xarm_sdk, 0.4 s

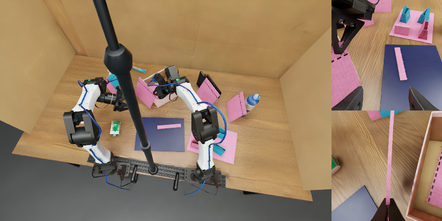R 416 48 174, 16 67 -73, 79 -53 -31, 2. L 311 153 220, 8 -90 -44, -100 -9 -1, 46. Camera -126 -47 1003, 46 2 -89, 8 -100 1
right.set_servo_cartesian([416.4, 47.5, 174.5, -156.6, -37.7, 41.5])
right.set_gripper_position(22)
left.set_servo_cartesian([311.1, 152.5, 220.2, -178.5, -64.2, -86.4])
left.set_gripper_position(404)

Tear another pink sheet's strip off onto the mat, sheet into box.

right.set_servo_cartesian([377.6, -7.4, 189.8, -159.9, -52.1, 62.6])
right.set_gripper_position(0)
left.set_servo_cartesian([310.9, 147.4, 217.7, -178.5, -64.2, -86.4])
left.set_gripper_position(408)
